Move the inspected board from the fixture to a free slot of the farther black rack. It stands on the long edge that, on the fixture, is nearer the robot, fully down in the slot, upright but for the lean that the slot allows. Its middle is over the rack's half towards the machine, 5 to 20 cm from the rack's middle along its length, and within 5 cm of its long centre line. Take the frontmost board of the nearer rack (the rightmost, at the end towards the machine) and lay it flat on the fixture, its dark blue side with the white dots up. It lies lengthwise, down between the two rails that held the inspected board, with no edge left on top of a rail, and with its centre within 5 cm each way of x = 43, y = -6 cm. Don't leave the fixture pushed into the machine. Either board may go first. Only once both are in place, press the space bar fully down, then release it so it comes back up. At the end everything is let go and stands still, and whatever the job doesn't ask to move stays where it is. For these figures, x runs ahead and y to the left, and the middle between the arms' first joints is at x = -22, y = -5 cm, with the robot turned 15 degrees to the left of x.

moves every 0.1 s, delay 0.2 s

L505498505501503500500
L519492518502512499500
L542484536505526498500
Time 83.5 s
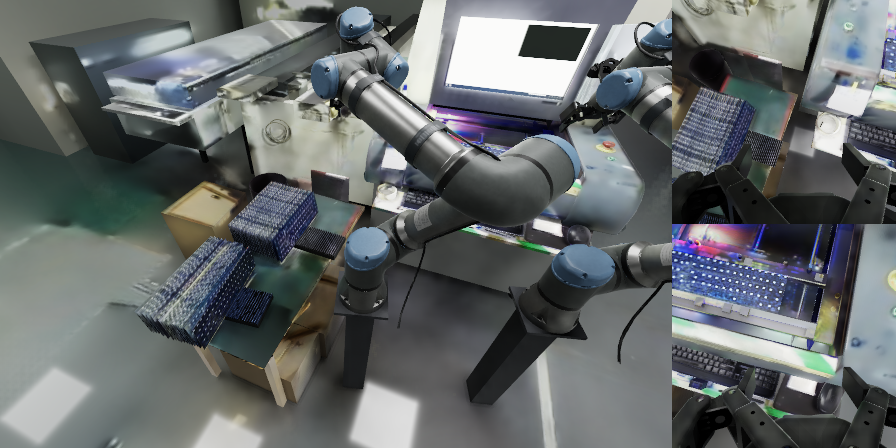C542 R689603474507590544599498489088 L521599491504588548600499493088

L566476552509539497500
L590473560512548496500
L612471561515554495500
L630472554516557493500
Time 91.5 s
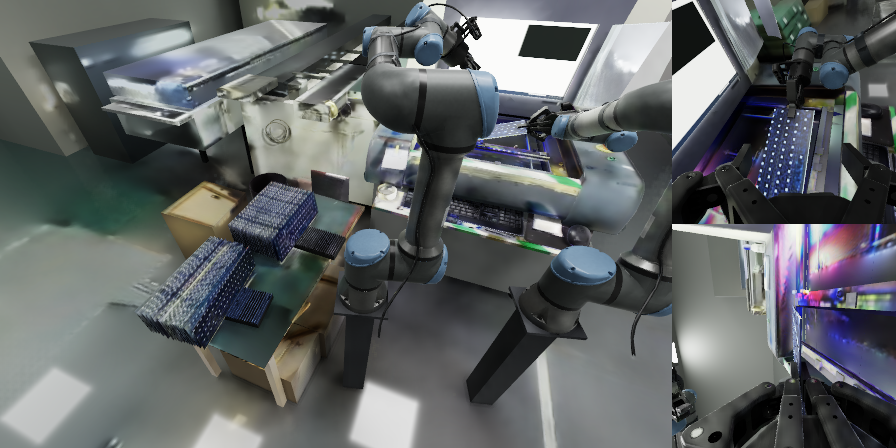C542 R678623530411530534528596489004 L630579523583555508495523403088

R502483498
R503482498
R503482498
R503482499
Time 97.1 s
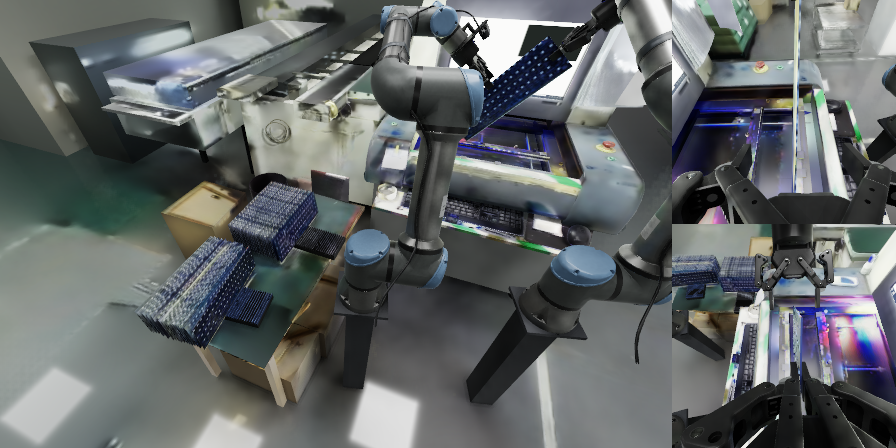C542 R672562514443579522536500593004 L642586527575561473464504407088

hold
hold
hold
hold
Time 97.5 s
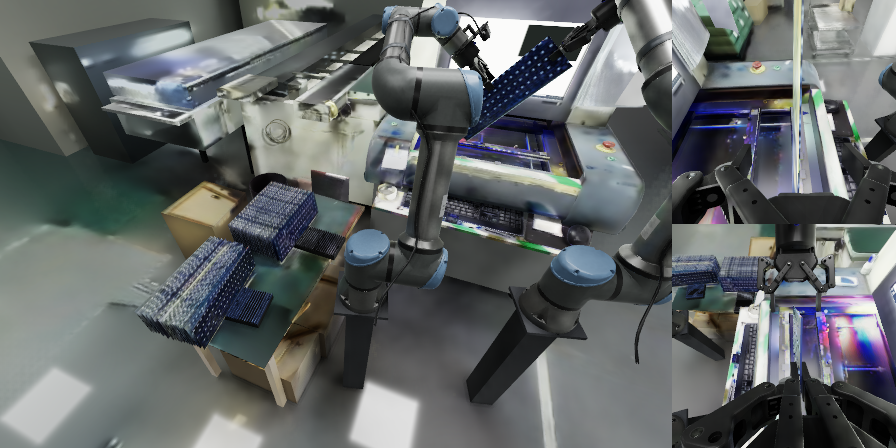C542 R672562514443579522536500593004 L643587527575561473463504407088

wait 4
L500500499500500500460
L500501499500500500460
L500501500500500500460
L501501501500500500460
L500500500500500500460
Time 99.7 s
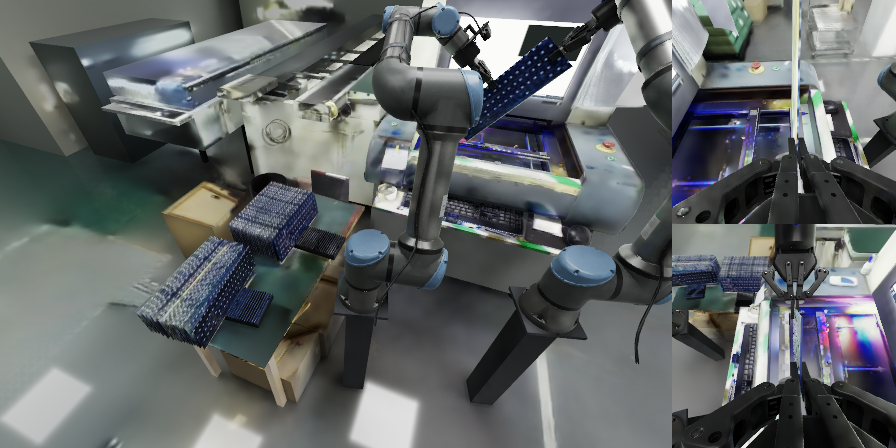C542 R672562514443579522535500593014 L643587527574561473463503407004

R504495499500500500525
R506493498500500500514
R509491498500500500521
R509490498500500500511
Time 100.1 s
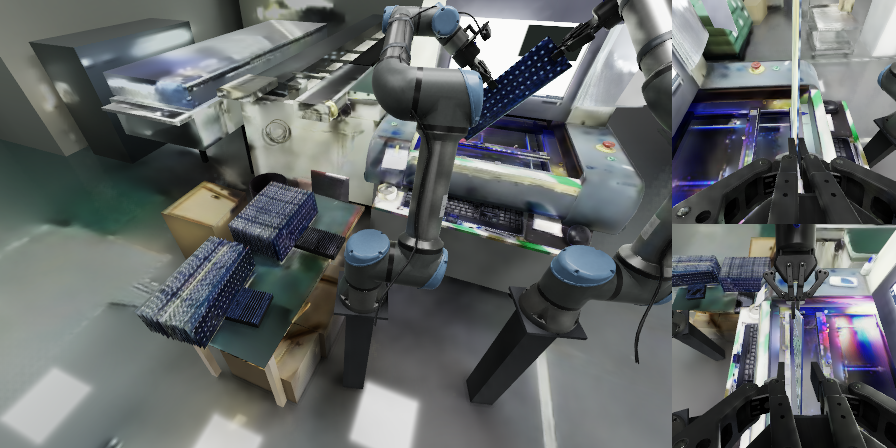C542 R673560513443579522536500593040 L643587527574561473463503407004

R509489498500500500509
R509489498
R509489498
R509489498
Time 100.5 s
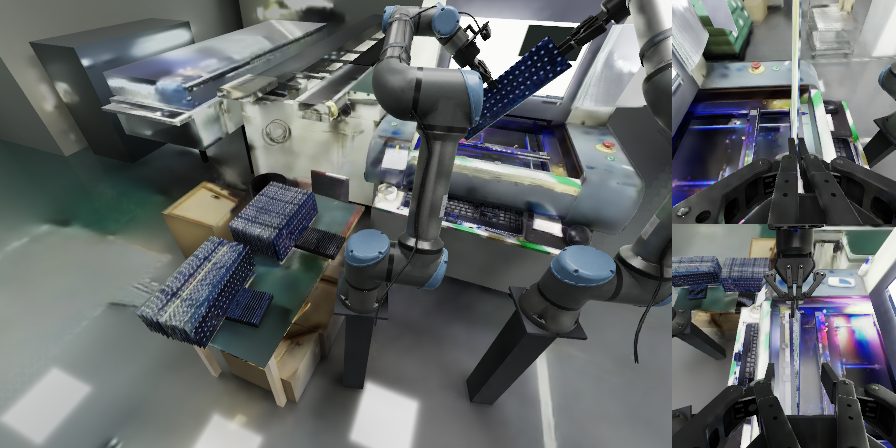C542 R676556512443579522536500593050 L643587527574561473463503407004

R506493499
R503498500
R501502501
hold
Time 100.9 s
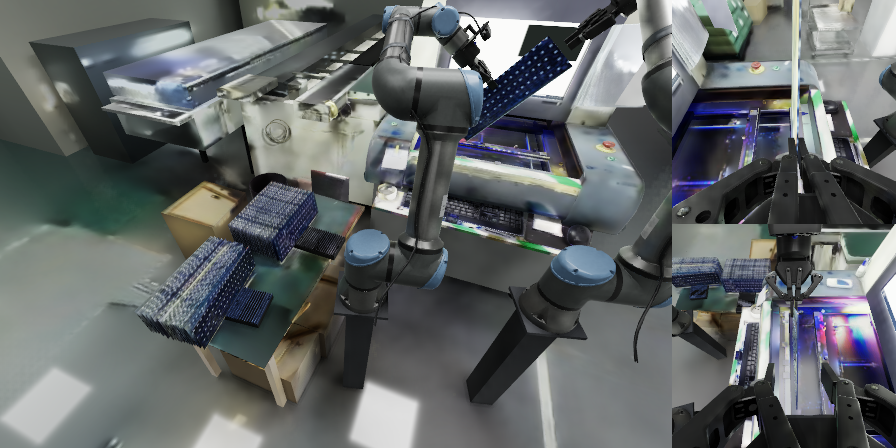C542 R679553511443579522536500593050 L643587527574561473463503407004

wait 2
L494499500500499501497
L477497501501495504497
L451494501501489508497
L426491498502482512497
L406491493501476515497
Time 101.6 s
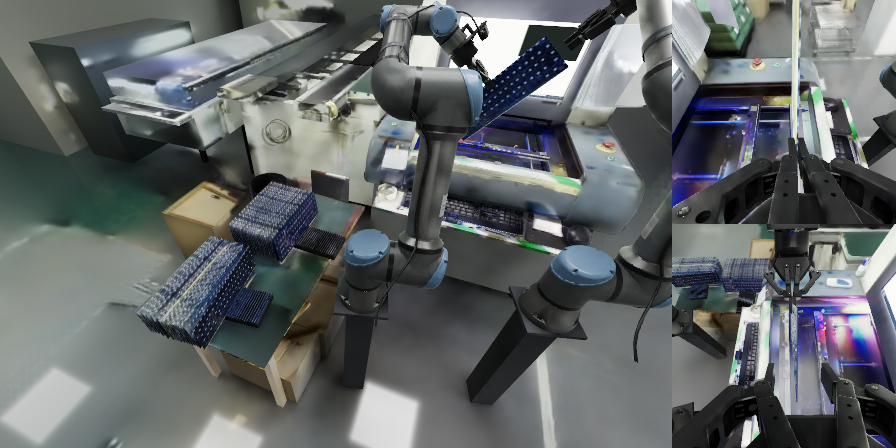C542 R679553512443579522536500593050 L636586527573564477469502405004

L392493486502470517497
L383496478502465519497
L380502468502461519497
L382508460501459519497
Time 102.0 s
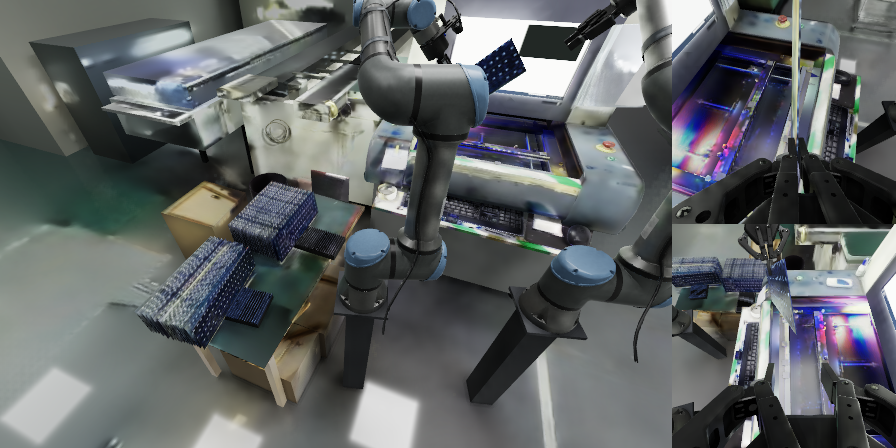C542 R679553512443579522536500593050 L598584523562579502503501400004

L389514453502457518497
L398518450502457517497
L410520448503458514497
L424521451503462512497
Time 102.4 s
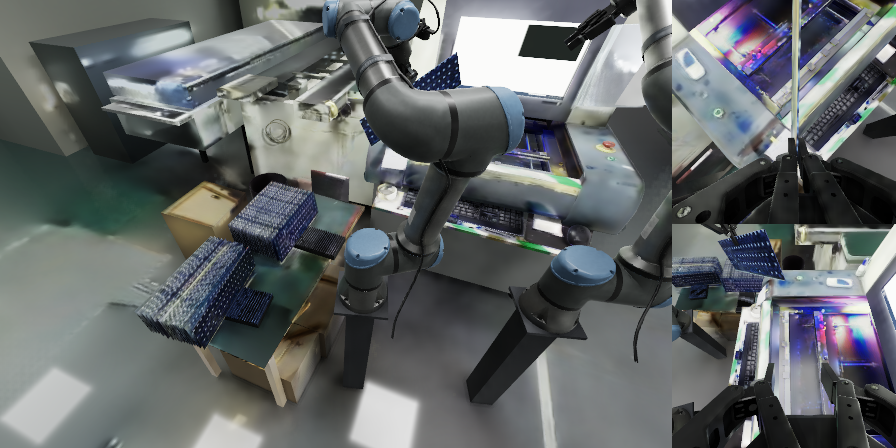C542 R679553512443579522536500593050 L558588507533590530552509415004

L440519457503468510497
L457516467503476508497
L474510479502485504497
L489505490501493502497
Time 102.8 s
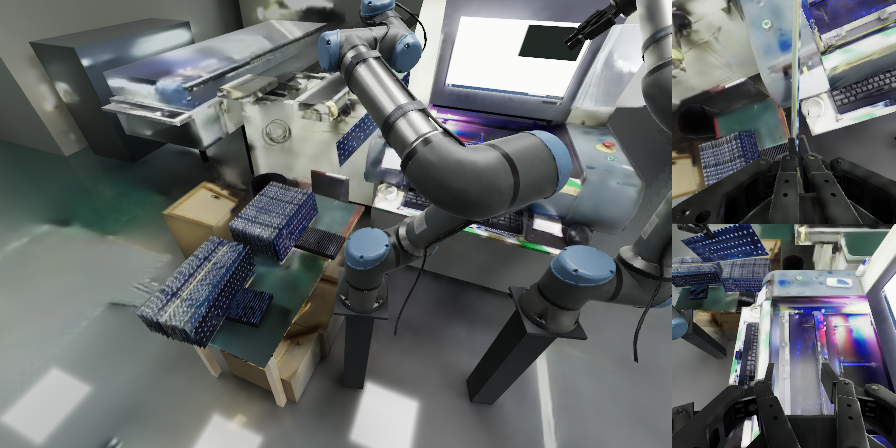C542 R679553512443579522536500593050 L534595491505591541581520444004

L497501497
hold
hold
hold
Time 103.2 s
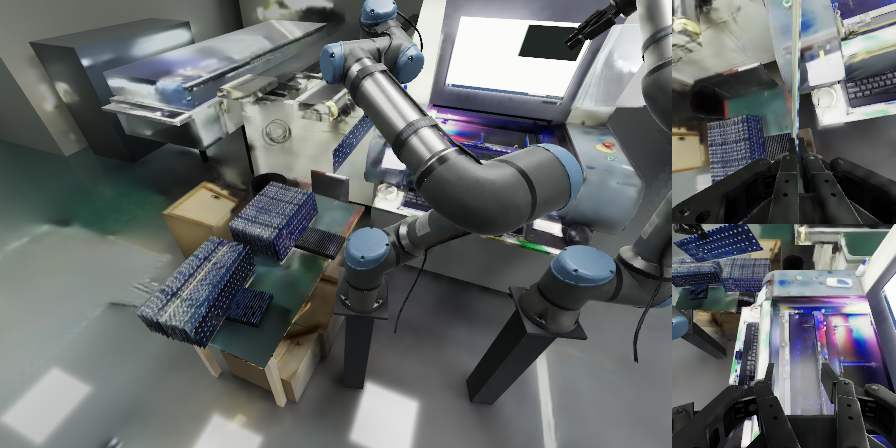C542 R679553512443579522536500593050 L531596488501591542583522449004

L497505504
L487518514498499500497
L473537528496497500497
L460559539493496500497
L451579543491495500497
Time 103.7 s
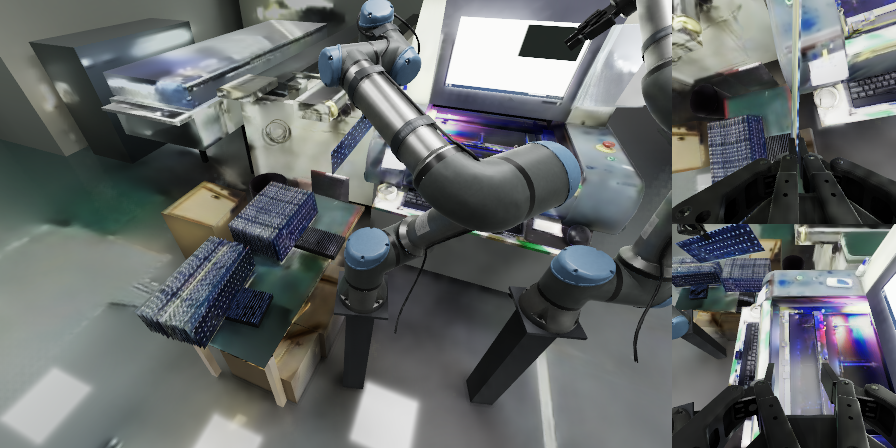C542 R679553512443579522536500593050 L527602492501592540584521450004

L446597541489495499497
L445613534488494499497
L448623524488494499497
L454630510487494500497
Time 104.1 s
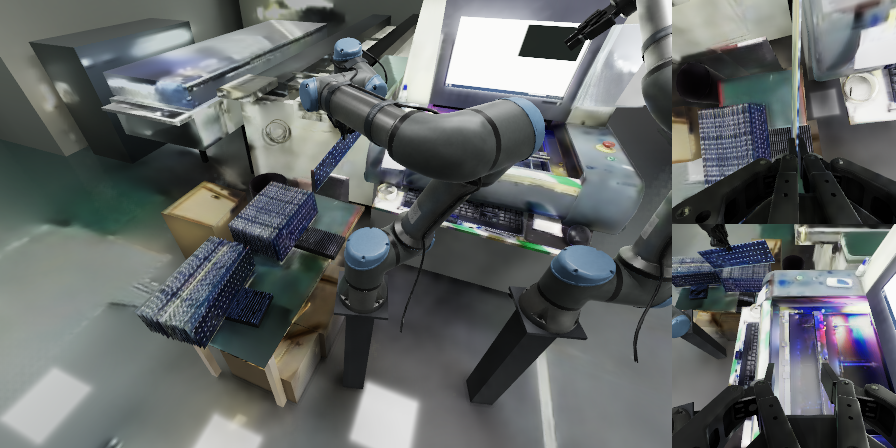C542 R679553512443579522536500593050 L508634507499596528587514453004

L462628496487494499497
L472623483487494499497
L481611474489495499497
L489596469490496499497
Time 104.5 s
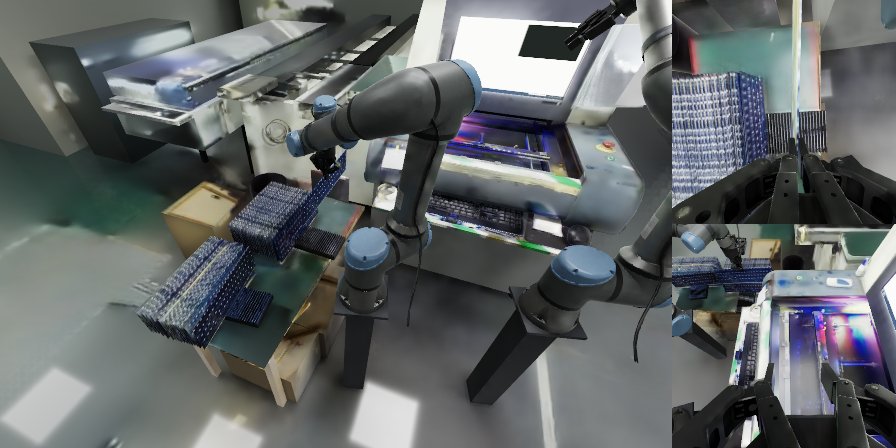C542 R679553512443579522536500593050 L494680508499599513591506458004

L495577468491497499497
L498556473493497499497
L500534482496498499497
L500515492
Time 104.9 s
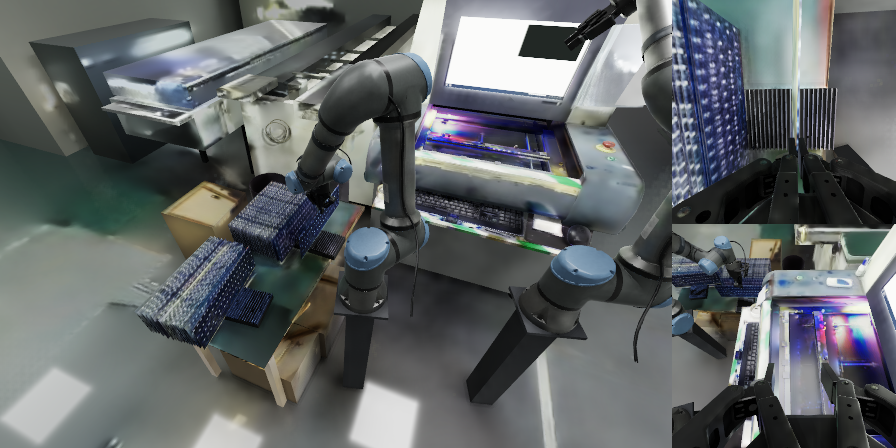C542 R679553512443579522536500593050 L491710497500600501592501462004

L500504498
hold
hold
hold
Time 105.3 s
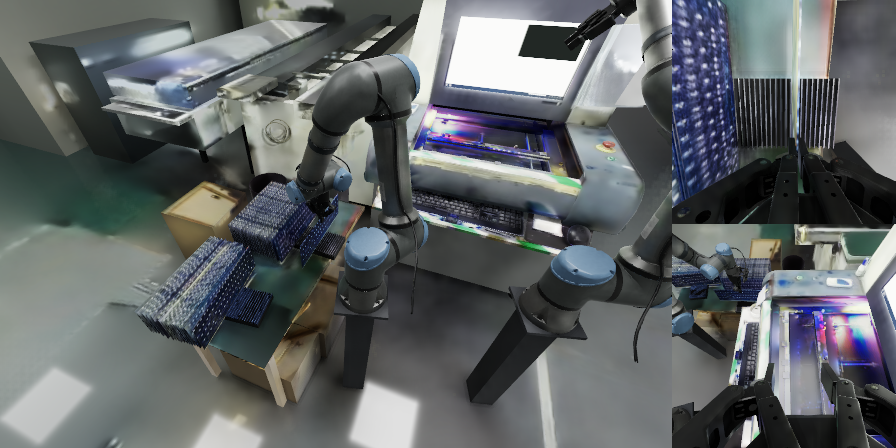C542 R679553512443579522536500593050 L491714495500600500593500463004

L501503499
L503508498
L503510498500501500497
L502507499
L501502500
hold
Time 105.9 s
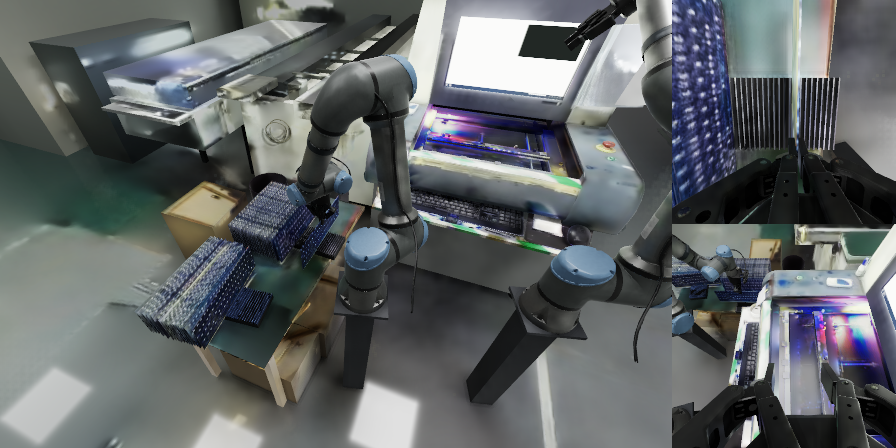C542 R679553512443579522536500593050 L492717494500600500593500462004

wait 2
L501503500
L501506500
L501508500
L501507500
L501505500
